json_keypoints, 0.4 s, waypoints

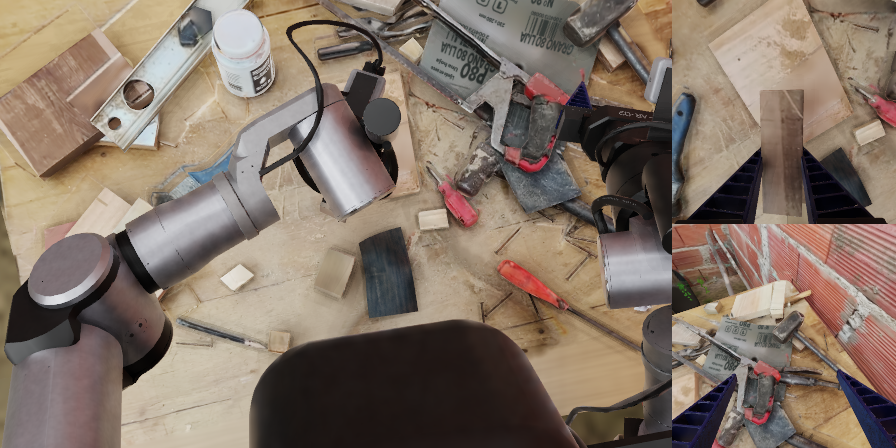R 394 -368 247, 78 -25 -57, -31 -95 -1, 103. L 402 -57 80, 22 -11 -97, -47 -88 0, 37. Camera 118 5 1117, 21 -3 -98, -16 -99 0
{"right": {"points": [300.0, -338.0, 315.8, 412.8, -309.4, 247.6, 374.6, -426.7, 246.8]}, "left": {"points": [376.1, -43.0, 195.8, 389.1, -81.8, 79.5, 415.8, -31.8, 79.6]}}

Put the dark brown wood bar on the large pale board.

{"right": {"points": [299.9, -338.1, 315.7, 412.7, -309.2, 247.6, 374.8, -426.6, 246.8]}, "left": {"points": [371.0, 64.1, 225.6, 392.0, 38.2, 109.9, 402.9, 55.0, 109.9]}}
